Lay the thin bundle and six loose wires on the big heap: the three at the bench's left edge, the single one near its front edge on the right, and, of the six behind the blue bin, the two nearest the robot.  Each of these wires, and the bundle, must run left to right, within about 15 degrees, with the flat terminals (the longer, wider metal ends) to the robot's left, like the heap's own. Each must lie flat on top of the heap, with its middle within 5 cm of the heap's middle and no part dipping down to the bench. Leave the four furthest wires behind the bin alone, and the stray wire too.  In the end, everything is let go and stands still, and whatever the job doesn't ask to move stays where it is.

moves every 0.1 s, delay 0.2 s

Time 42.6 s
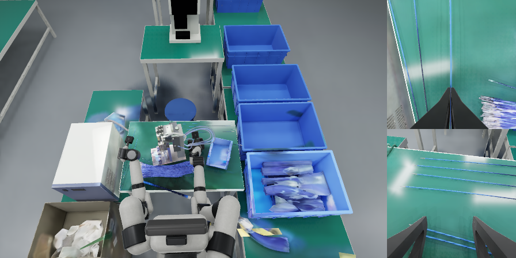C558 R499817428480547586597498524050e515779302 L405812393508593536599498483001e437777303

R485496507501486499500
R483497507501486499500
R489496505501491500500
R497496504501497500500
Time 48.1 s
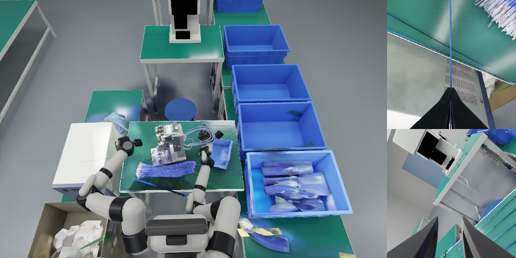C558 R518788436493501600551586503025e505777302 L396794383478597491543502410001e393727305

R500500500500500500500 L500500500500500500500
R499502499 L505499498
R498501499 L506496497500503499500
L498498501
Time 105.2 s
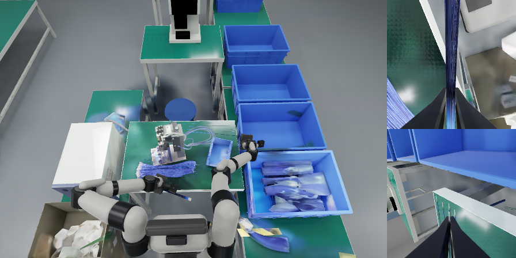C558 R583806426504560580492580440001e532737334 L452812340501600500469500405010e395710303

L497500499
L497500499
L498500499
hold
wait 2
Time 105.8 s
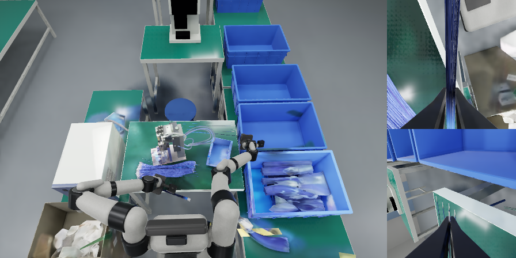C558 R583806426504560580492580440001e532737334 L452812340500600499469499405010e394708302

hold
L502496495501508502500
L505492491501515504500
L508488492502519504500
L514486493504521503500
L512487492504521504500
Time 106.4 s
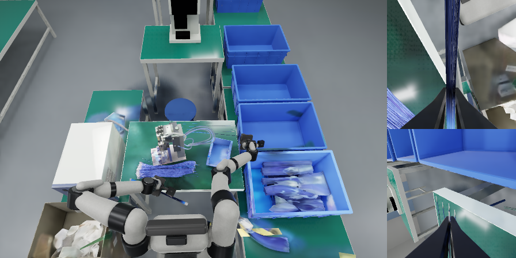C558 R583806426504560580492580440001e532737334 L451809336494600501453498412010e396704302

L511488491503520504500
L512487494504520503500
L511488493503520503500
L511490494502520504500
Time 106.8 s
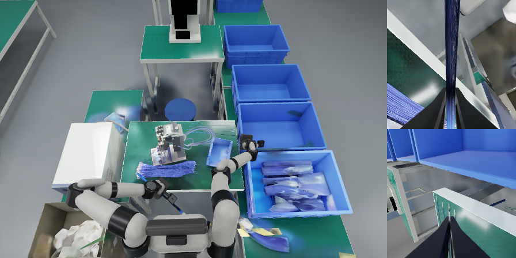C558 R583806426504560580492580440001e532737334 L454806333489599506433497425010e398699303

L510491496503520504500
L511492497502520504500
L510493497501520504500
L510494500502521504500
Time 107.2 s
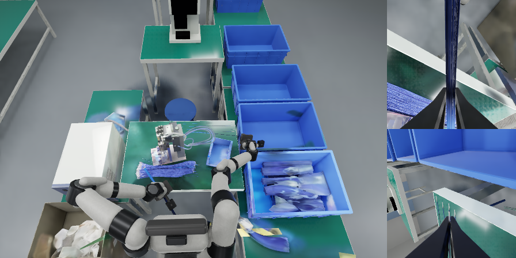C558 R583806426504560580492580440001e532737334 L457802331485598512415493448010e401693304

L508496501502520505500
L508497502501520506500e505499505
L507498504501520506500e504501505
L506499507501519505500
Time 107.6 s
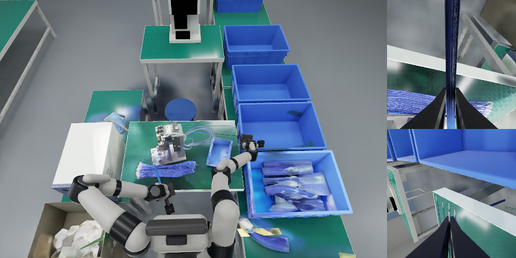C558 R583806426504560580492580440001e532737334 L460800330482597518404487474010e404691306

L507500506501519506500
L507498509501519506500
L506499510501520506500
L505499512501520505500e504502505
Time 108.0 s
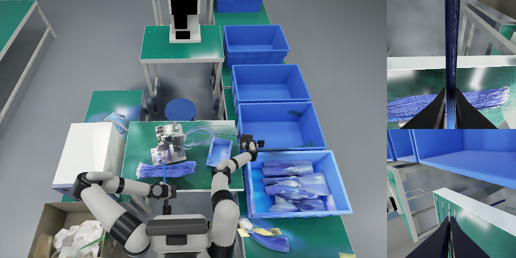C558 R583806426504560580492580440001e532737334 L462801332479595522402479499010e407690308

L506499513501520504500e502503505
L504500513501519504500
L502502513500519504500
L506501513499520503500
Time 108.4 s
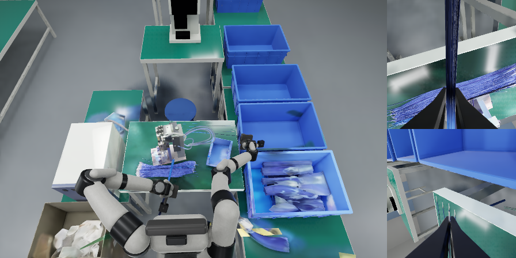C558 R583806426504560580492580440001e532737334 L462801337479593529407471525010e410689311

L504500516500520504500
L504499517500520504500e505502506
L505499518500520503500e504504506
L504501518499519503500
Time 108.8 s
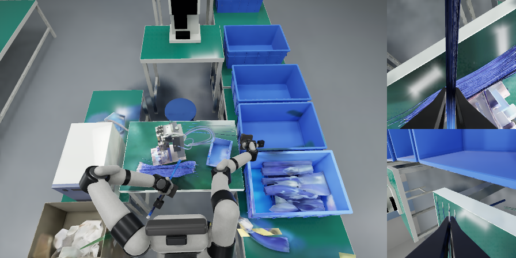C558 R583806426504560580492580440001e532737334 L462801342480592533418466546010e413688313

L501503515498519504500
L503502516499520504500
L502501518500520504500
L501501519500519505500
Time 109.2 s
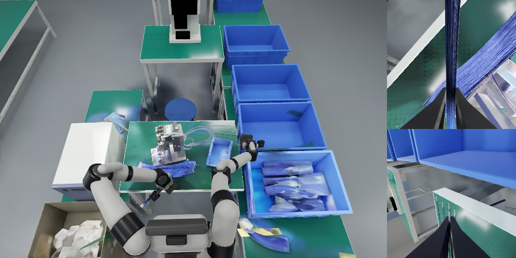C558 R583806426504560580492580440001e532737334 L462802348485592536435463566010e416688315

L499502518499519505500e504504505
L499503518499520505500e503506505
L500504518500519504500
L500505517500519505500
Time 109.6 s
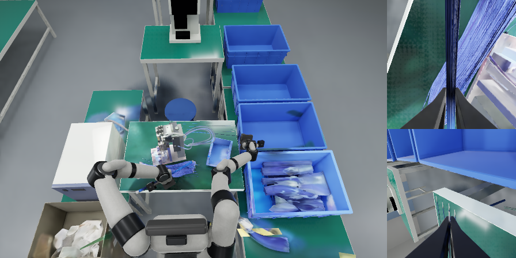C558 R583806426504560580492580440001e532737334 L461802357489591541458459581010e419688317

L500507516500519505500
L499510517501518504500
L499510517501516504500
L501508509500510503500
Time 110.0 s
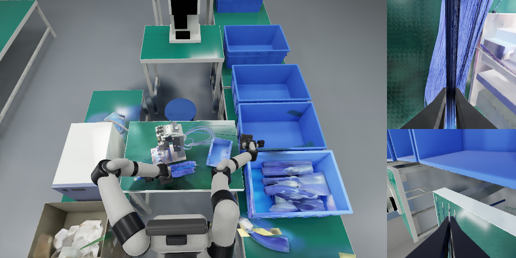C558 R583806426504560580492580440001e532737334 L460804364495589544483455588010e421690319

L503510503500505501500
L503512500
L501514499
L502512498
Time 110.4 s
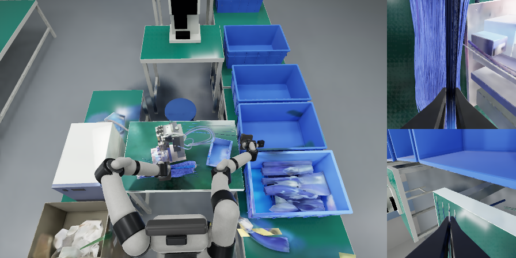C558 R583806426504560580492580440001e532737334 L459807368496589546492454588010e424691321

L503509500
L502508500499502500500
L501508500
L501508499e507502503
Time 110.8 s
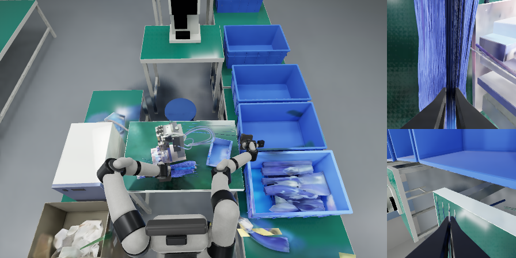C558 R583806426504560580492580440001e532737334 L460810368497589546493454589010e424694322

L502508498e507502503
L502505499
L502501501
L503501500
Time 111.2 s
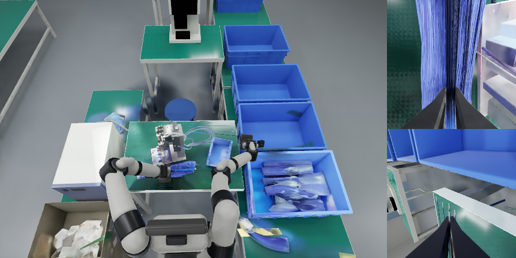C558 R583806426504560580492580440001e532737334 L459813368497589545494455589010e426695323

L503501500
L503501499
L502501500
L501500500
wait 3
R500486505501495497500 L501500499500500500514
R501472511503490494500 L501500499500500500512
R502468513503490492500 L501500499500500500508
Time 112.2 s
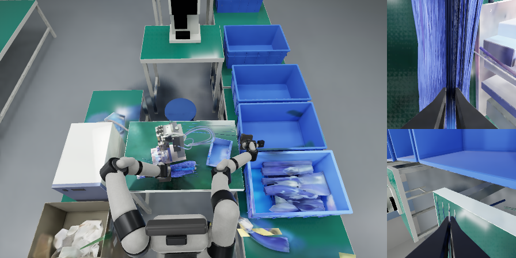C558 R582806426502561579494579439001e533737334 L459813368497589545494455589013e426695323

R505458516506488491500 L500487492
R505451518507485491500 L498474485500499499500
R506448519508484491500e521482502 L485466482499494499500
R508447518509485492500 L467466487500489499500
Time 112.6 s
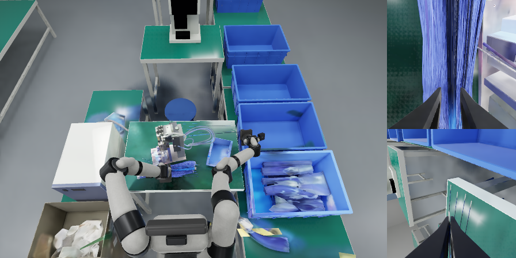C558 R580792432493556583513583446001e535734335 L462810364499590543494457590020e424691321

R504454512508483493500 L457467485499485498500
R505459506507483494500 L452470480497483497500
R508472499505486495500 L455475483497484497500e464487460
R508480495504488496500 L462480488498486497500e466495464
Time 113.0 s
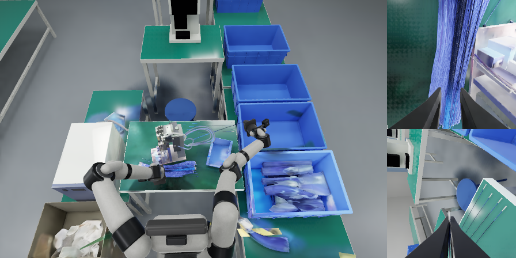C558 R581773437476547585535586462001e546728335 L446796357494591540475459588020e414681308

R505484494503488497500 L464484489498486497500
R504488490503488497500 L463487488498486497500
R506490487503488497500 L463487492499487497500
R507491487503489496500 L462489491498487497500e480501468
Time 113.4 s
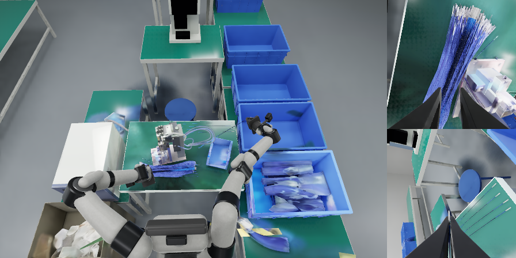C558 R580768436463544582543586472001e553726333 L434790353491592538460462583020e405678296

R507500482501489496500 L462490492499487497500e480504469
R505505480501488496500 L461490495500486497500
R506505479501488496500 L462493492498486496500
R507505477501489496500 L460492495499487497500
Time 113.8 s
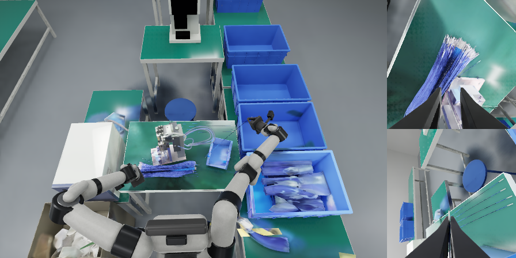C558 R581765431451543576551585485001e559728330 L421786350489593535445465576020e400677285

R506506476501489496500 L459492497500486497500
R504507476501489496500 L460493496500486497500e490505479
R502508476501489496500 L461494496500487496500e491506481
R499506477502488496500 L459495496500487497500
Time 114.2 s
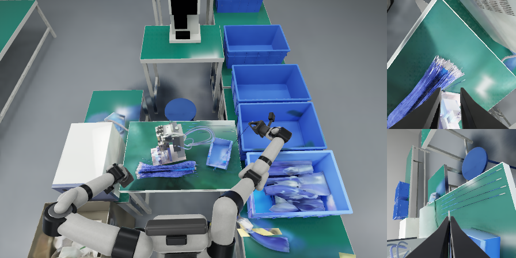C558 R582766422442545568558581496001e566735325 L406783349488594532430469565020e397678277

R496505477501488496500 L459497495500486497500
R494504477501488496500 L462496497500487497500
R491502478501488496500 L463495498501487496500
R489503479501488496500 L462495497501487496500
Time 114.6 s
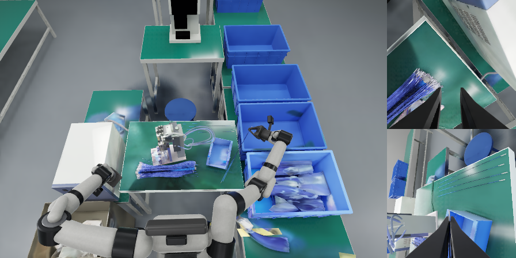C558 R580767413432546557562577511001e574740316 L389780348486594530418472550020e395679272

R486502479501487497500e518500479 L462496496501486496500
R484502479501487497500e518498479 L462496497501486497500
R485501480502488496500 L463496497501487497500
R481500479502487495500 L477498497501492498500
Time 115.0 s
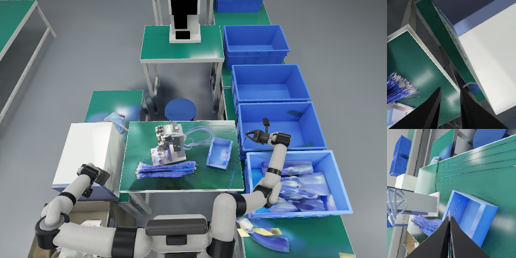C558 R573767404425548545562575524001e580741309 L374778348484594529410474534020e394680270

R472500476501484495500 L492500497500497498500
R478500482501488497500
R480498484502488497500
R474498481502486497500e510491488
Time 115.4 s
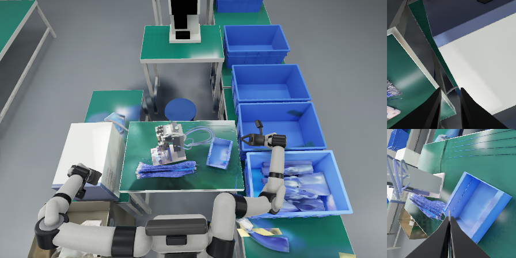C558 R564767397421552533561570537001e584741304 L370778347484595528408476530020e394681270

R473498482501487497500e510490490
R477498484501489496500
R474497483502488495500
R471498483501487496500
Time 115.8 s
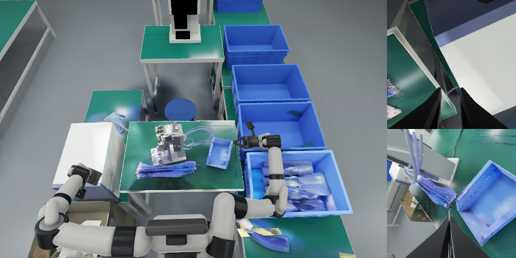C558 R556765391419554522557567547001e587739301 L370778347484595529408476530020e394681270

R471497483501487497500
R470495484502487497500
R468492484503487497500
R468493484502487497500e504486501
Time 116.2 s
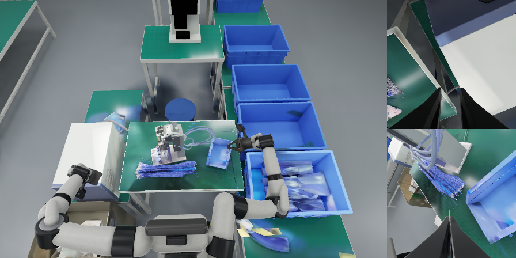C558 R542765383419558507550563559001e588736300 L370778347485595528408476530020e394681270

R467491485502487497500e503483503
R468490487503488496500
R481491493503493498500
R480494492503493498500
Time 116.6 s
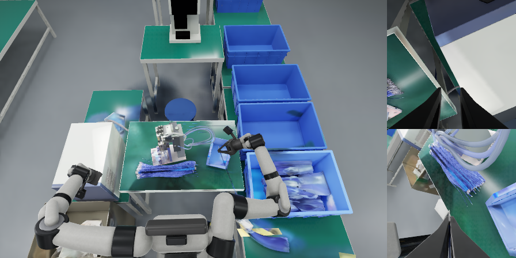C558 R531763377421561495542561568001e589733301 L370778347485595528408476530020e394681270

R473495490503490497500
R464492486503487496500e497485511
R478491494503492498500e498486508
R479490495504493498500
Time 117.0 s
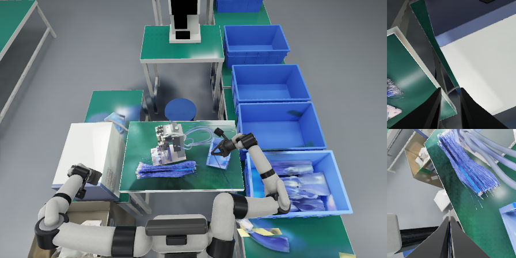C558 R520762371425564485534557574001e588730303 L370778347485595528408476530020e394681270

R472492491504490497500
R463492486504487497500
R477493493503492498500
R477493494503493498500e494489511
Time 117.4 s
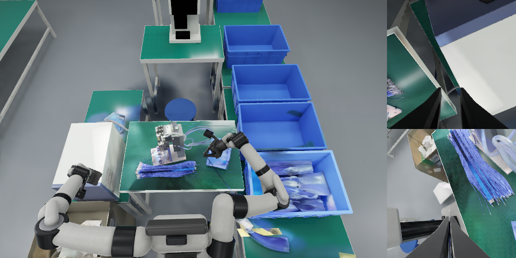C558 R511760367429567479527554580001e586727307 L370778347485595528408476530020e394681270

R471496491504491496500e491487514
R464493489505488496500
R477492496504492498500
R476494495504492498500
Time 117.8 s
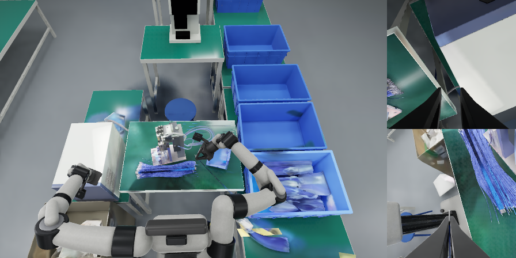C558 R500759363435571473519550584001e582724312 L370778347485595528408476530020e394681270

R470498491505490497500
R461497488506488496500
R475495494504492498500e487487513
R476496496505492497500e486486513
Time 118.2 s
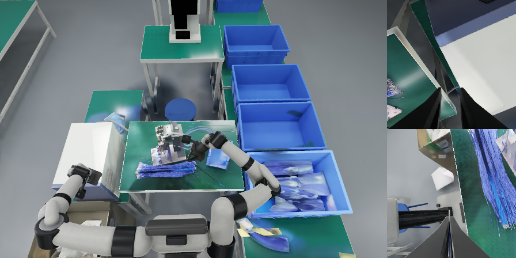C558 R490759359441575469510545589001e577723317 L370778347485595528408476530020e394681270

R472499497507492496500
R463501493508489495500
R475499494505493497500
R477500498505494497500
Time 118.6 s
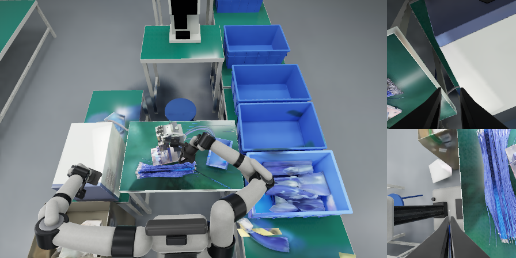C558 R478759356449579467500538593001e570720323 L370778347485595528408476530020e394681270

R473505499507493495500e477488514
R463506495509490495500e469486517
R462505496510491495500
R463508499511492494500
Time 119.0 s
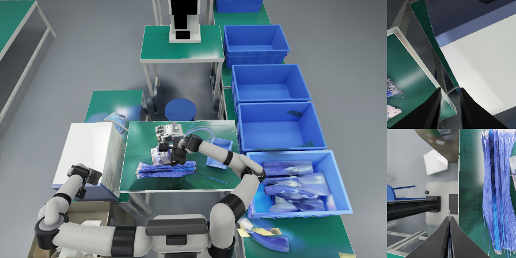C558 R469762354457585469494531595001e560718329 L370778347485595528408476530020e394681270

R466512499510493494500
R468515501511494494500
R469518505513496493500
R473518504511497493500e465494508
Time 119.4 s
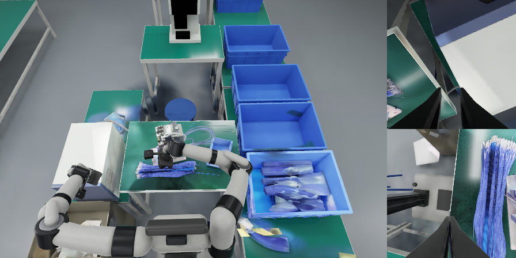C558 R454768354467592480486516598001e545716334 L370778347485595528408476530020e394681270

R474518505511498493500e465495506
R476521510513499492500
R478521506511499493500
R479521507511500493500
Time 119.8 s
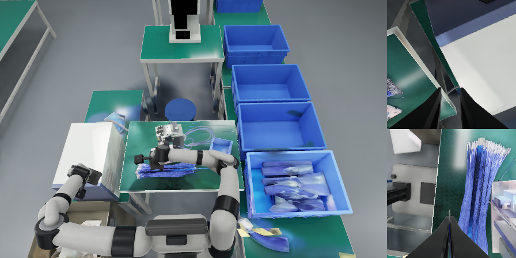C558 R446776357476597493486503599001e533716336 L370778347485595528408476530020e394681270

R479524510512502493500
R480525506510501493500
R479525505509501493500
R478525509511502493500
